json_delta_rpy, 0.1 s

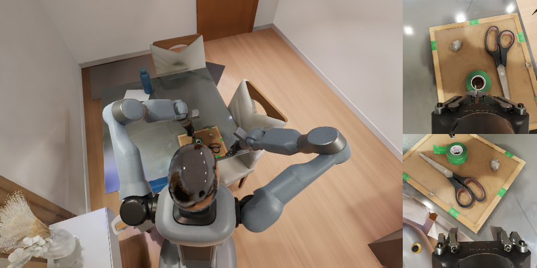R 440 -167 58, 23 36 -91, 84 -54 0, 56. L 520 43 69, 4 -25 -97, -99 -15 0, 6. Camera -192 -31 1198, 55 3 -83, 4 -100 0

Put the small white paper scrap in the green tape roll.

{"left": {"position": {"x": -0.2, "y": -1.6, "z": -1.1}, "rotation": {"roll": 0.3, "pitch": 0.2, "yaw": -0.4}, "grip": 0.00}}
